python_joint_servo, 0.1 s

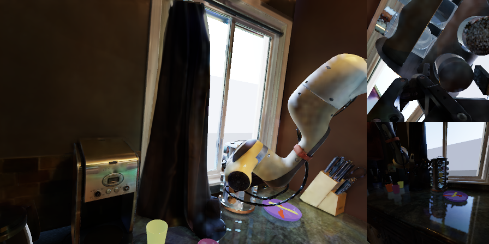R joints 2 10 6 -131 -120 111 116, 656 -99 295, 69 -72 -1, 62 60 -50, 62. Camera 52 587 523, 86 -51 -9, -50 -86 8
arm.servo_j([0.043, 0.182, 0.103, -2.291, -2.088, 1.930, 2.032])
arm.gripper.move(0.062)

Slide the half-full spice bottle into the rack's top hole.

arm.servo_j([0.072, 0.130, 0.143, -2.362, -2.036, 1.888, 2.032])
